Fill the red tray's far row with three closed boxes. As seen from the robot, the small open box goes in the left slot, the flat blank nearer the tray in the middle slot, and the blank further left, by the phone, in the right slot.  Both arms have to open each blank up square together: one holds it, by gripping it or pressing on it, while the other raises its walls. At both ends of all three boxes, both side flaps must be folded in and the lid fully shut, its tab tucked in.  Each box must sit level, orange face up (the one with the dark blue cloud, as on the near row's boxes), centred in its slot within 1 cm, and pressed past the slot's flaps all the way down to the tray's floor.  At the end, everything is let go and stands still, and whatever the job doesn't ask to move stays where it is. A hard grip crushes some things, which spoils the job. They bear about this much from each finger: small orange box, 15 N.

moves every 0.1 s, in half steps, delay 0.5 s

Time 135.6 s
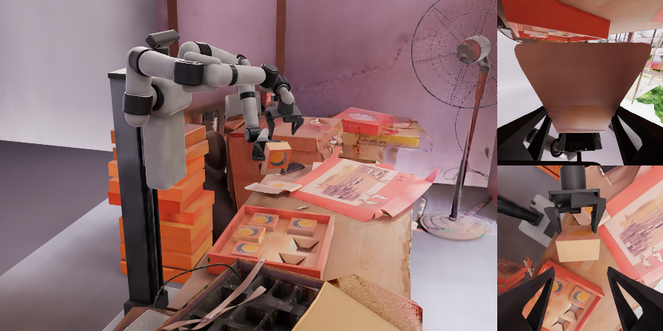C520 R530638699493595529597500525076e457572638 L525663707532508405595505532080e488594792

R494506500485498499495
R494508500483500500495
R492504507483498500500
R495502508482498498500
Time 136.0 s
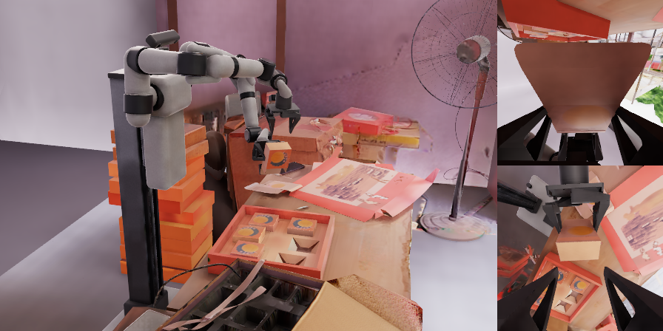C520 R529637702496599512596501527066e459567645 L525663707532508405595505532080e488594792

R496504501484500497500
R496504499491500499500
R498504494
R497508492
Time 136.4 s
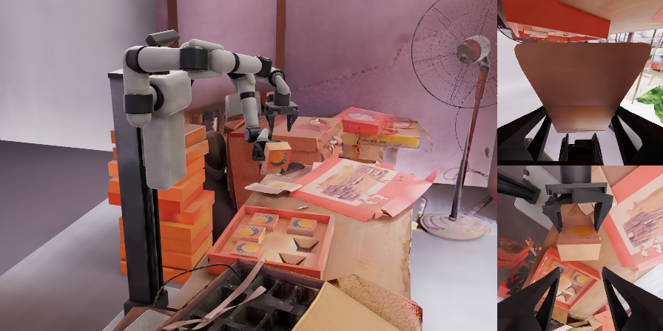C520 R528636704497600502596502529061e460564650 L525663707532508405595505532080e488594792

R497508492
R497508492
R497508492
R499506496
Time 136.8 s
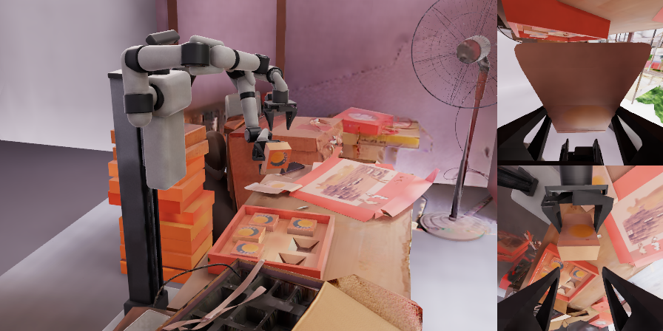C520 R528636706500600495595502530061e460562654 L525663707532508405595505532080e488594792

hold
hold
hold
hold
R490512520499500503495
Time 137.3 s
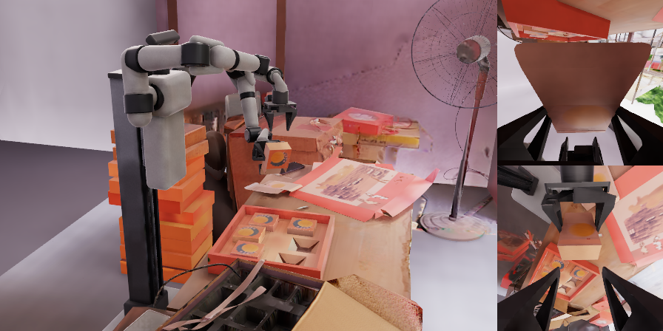C520 R528636705499600494596502529061e460562654 L525663707532508405595505532080e488594792

R483524542499500503495
R488520536
R491526527
R493534522500502500500
R488538526
R493520522
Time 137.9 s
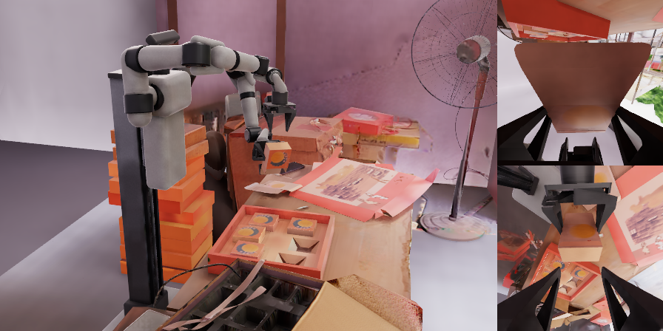C520 R527638707499600492596504529057e461563655 L525663707532508405595505532080e488594792

R500516506503500501495
R503520501503500501495
R503524501500500500494
R503518501
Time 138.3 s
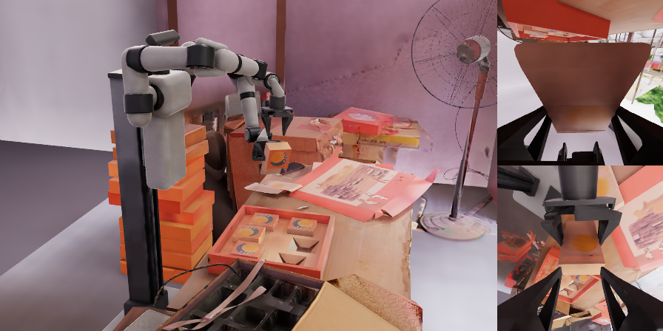C520 R525643711498600491596505528056e464565658 L525663707532508405595505532080e488594792

R503512503
R504512501
R504514501
R504514501
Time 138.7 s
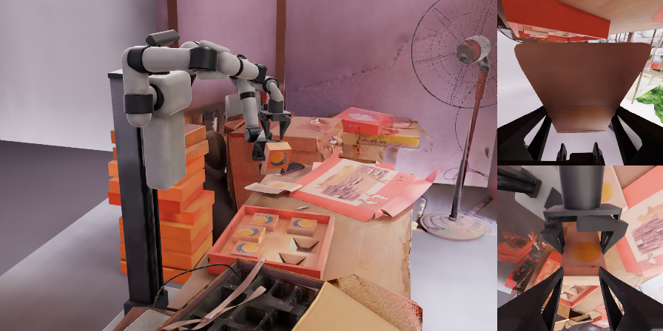C520 R523647713496599491596507529050e466567659 L525663707532508405595505532080e488594792

R506510500
R506504500
R506502500
R506502500
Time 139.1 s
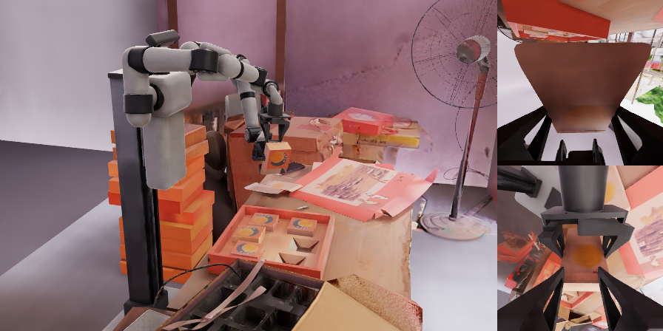C520 R523650713496599491595507529048e466568660 L525663707532508405595505532080e488594792

R506502500
R506502500
hold
hold
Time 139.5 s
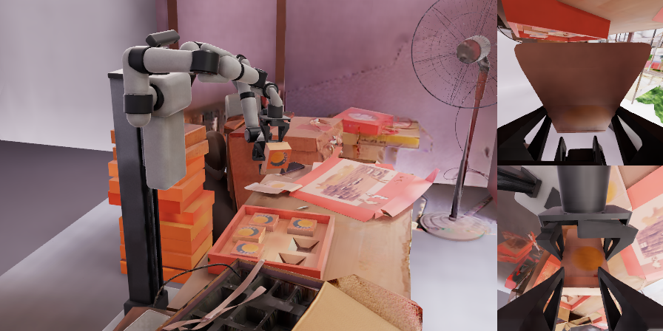C520 R523651713495599491595507529048e467569659 L525663707532508405595505532080e488594792

hold
R502504495493500498500
R505508492485498495500
R504506492490498495500
R503496497
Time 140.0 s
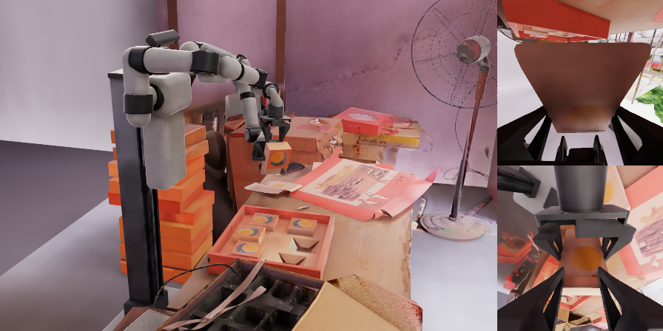C520 R524651713496600491596506529048e467569660 L525663707532508405595505532080e488594792

R504494494
R502492495
R502488493
R504484492
R504480492503502501500
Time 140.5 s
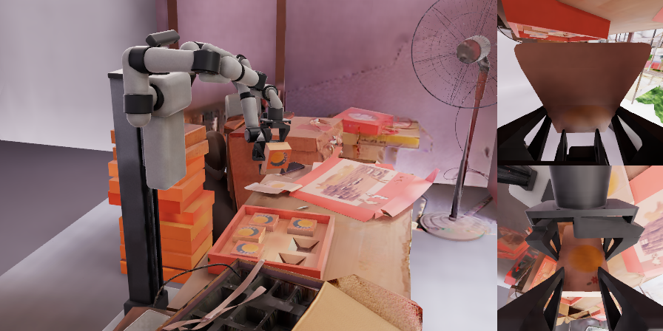C520 R524653712498599485595506529048e467569662 L525663707532508405595505532080e488594792

R503478490
R503474490505502502500
R504474492
R503478490507502502500
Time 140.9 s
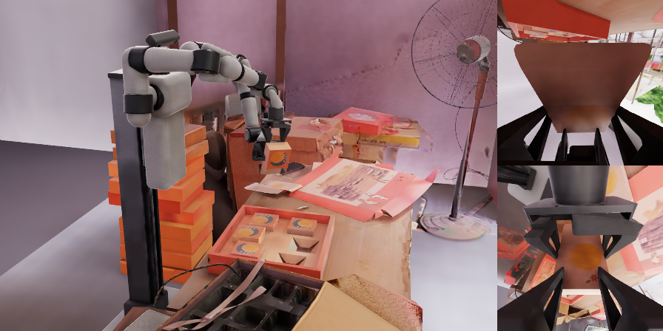C520 R525653711499599485595505529048e467568661 L525663707532508405595505532080e488594792

R501482491510500503500
R501488491507500502500
R499492492
R497496497
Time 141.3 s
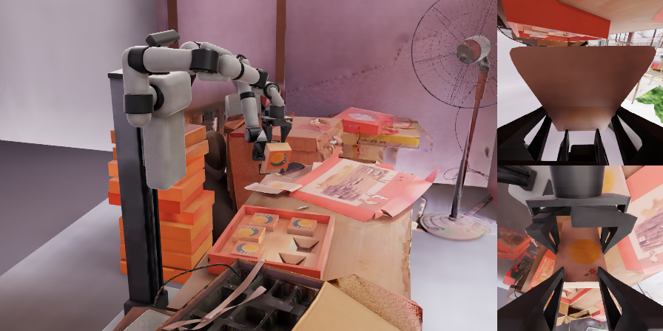C520 R526650710499599487596505529048e466568660 L525663707532508405595505532080e488594792

R497500497
hold
R496498501
R491490516
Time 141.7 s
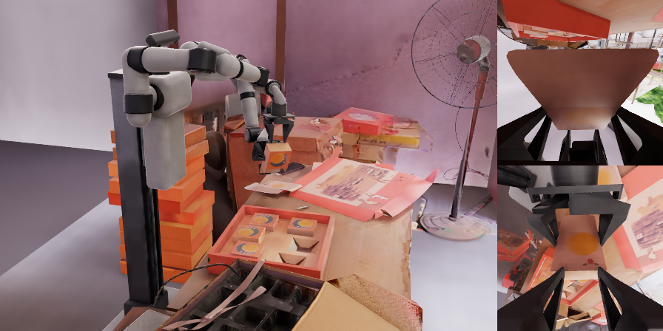C520 R527648708499600490596504529048e465567657 L525663707532508405595505532080e488594792

R487486530
R491464529
R495440521
R506432487
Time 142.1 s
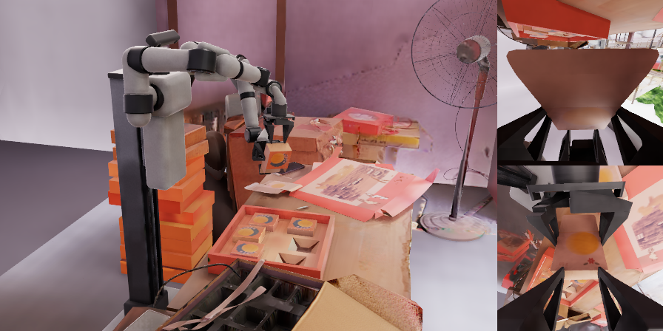C520 R527648707498600491596504529048e465567657 L525663707532508405595505532080e488594792

R511438460
R509464465
R504480488
R497490503
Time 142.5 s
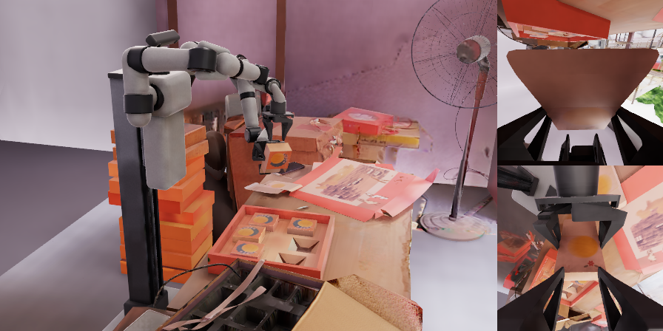C520 R526645710498600491596505529048e464566658 L525663707532508405595505532080e488594792

R497490503
R497492503
R498492505
R499492503
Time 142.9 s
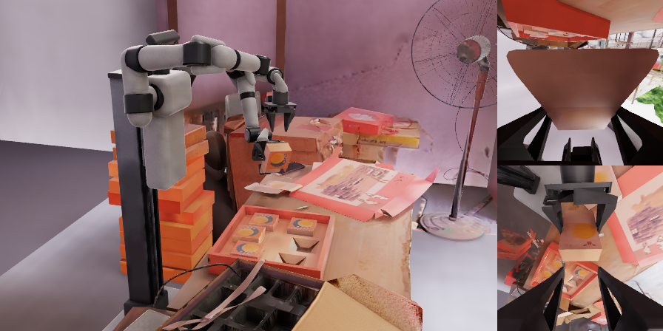C520 R528637705498600492596505529048e461562656 L525663707532508405595505532080e488594792

R499496503
hold
hold
hold
R501504491515502505506
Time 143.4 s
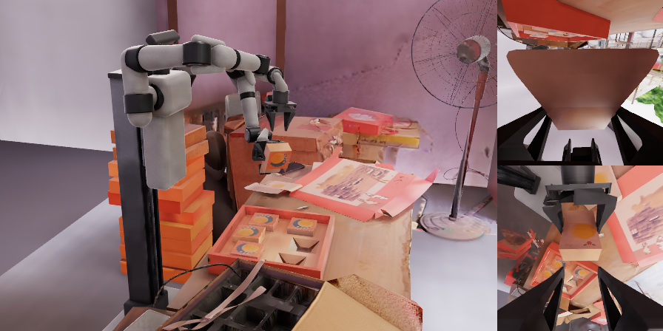C520 R527636706497600492596505529048e461562656 L525663707532508405595505532080e488594792

R503508484531504508506
R507518472537508508510
R505524473537508508507
R503518480537506508510
R503516480537506508507
R505520477537508508511
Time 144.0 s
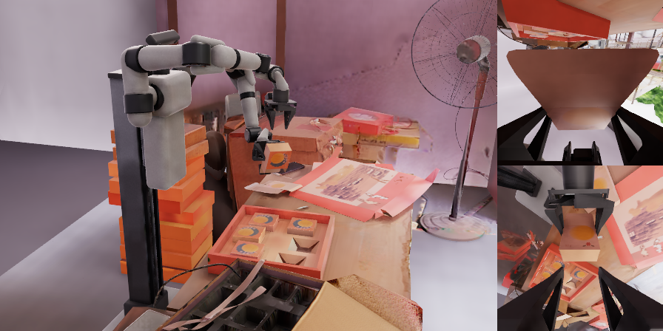C520 R528635706496600498595505530051e461563653 L525663707532508405595505532080e488594792

R506522476537508508508
R508522474537508508510
R506522476537510508507
R506524476537510508510
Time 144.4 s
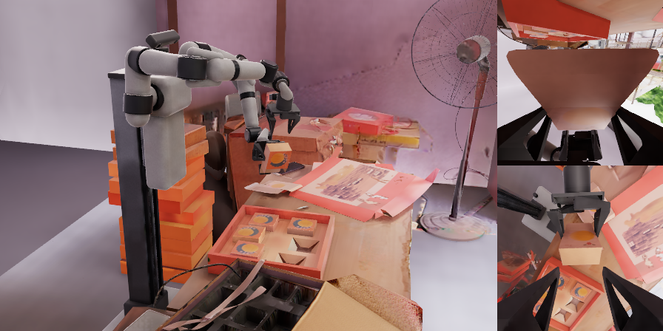C520 R528638702490597523596503528064e458571642 L525663707532508405595505532080e488594792

R506524476537508508507
R505526477538508510508
R501526478536508511505
R497528480536506511500
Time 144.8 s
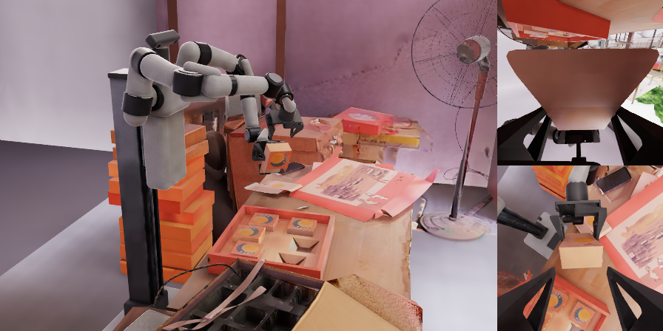C520 R528640698485587548597502526076e456580633 L525663707532508405595505532080e488594792

R500526481536506511500
R498528482536508512500
R496530482536506512500
R495532485536506511500
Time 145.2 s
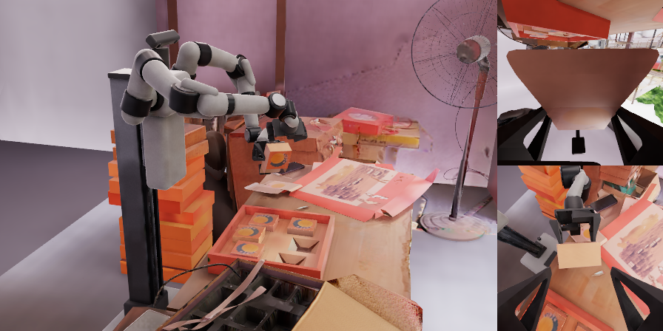C520 R530643695484570569598500522087e454590628 L525663707532508405595505532080e488594792

R497530491535506509500
R495522498522504507500
R498518505520504508500
R498510511523502505500
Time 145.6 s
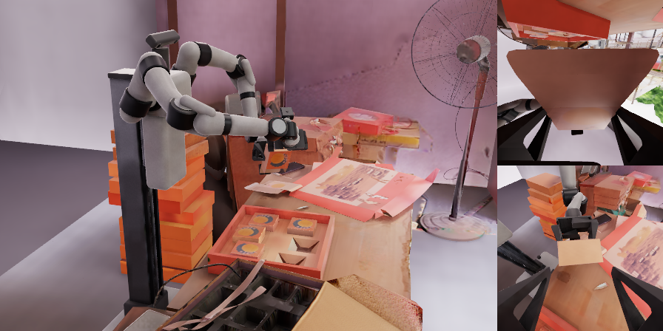C520 R530647692483549585598501519088e452601625 L525663707532508405595505532080e488594792

R498514511523502505500
R495518508515502507500
R497508510508502504500
R500502511
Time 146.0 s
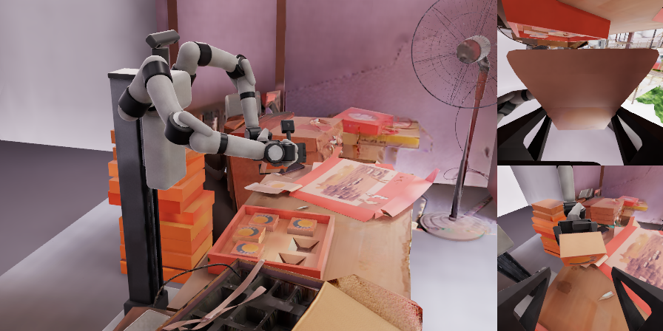C520 R529651689484531594599503515088e451611625 L525663707532508405595505532080e488594792

R501502515
R499502515
R500500513
R500502511
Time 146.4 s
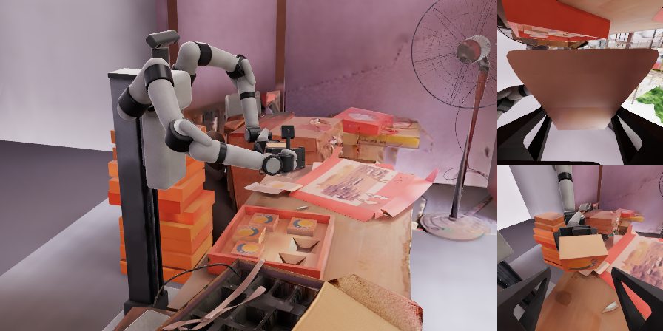C520 R528653691485519597599504515088e451616626 L525663707532508405595505532080e488594792

R501504508
R499504509
R499504509
R498504507
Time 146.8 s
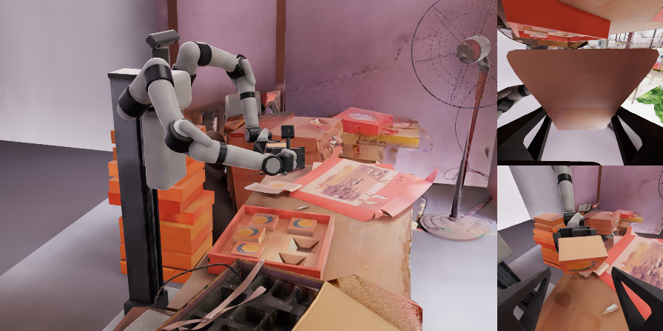C520 R529653691485518597599504514088e451616626 L525663707532508405595505532080e488594792

R499502504
hold
hold
hold
R498504505
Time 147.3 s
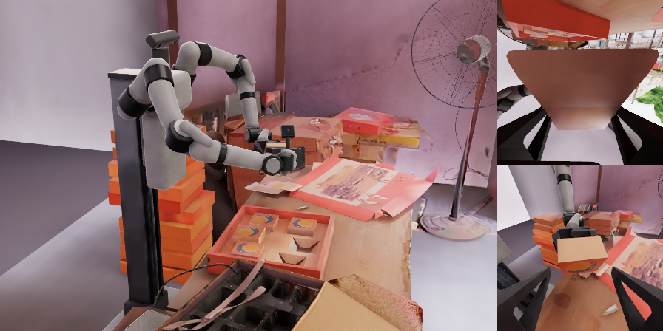C520 R529653692485518597599504514088e451617626 L525663707532508405595505532080e488594792

R496508508504498499500
R493508517
R491508522
R497504516
R504502511
R510504505
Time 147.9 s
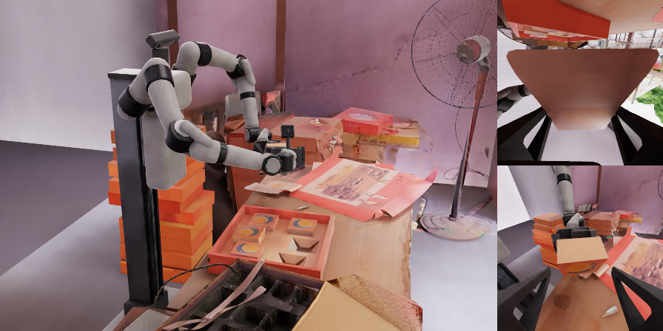C520 R529653693485518597599504514088e451617626 L525663707532508405595505532080e488594792

R514502503
R513504500
R510502498
R504500505498496501500
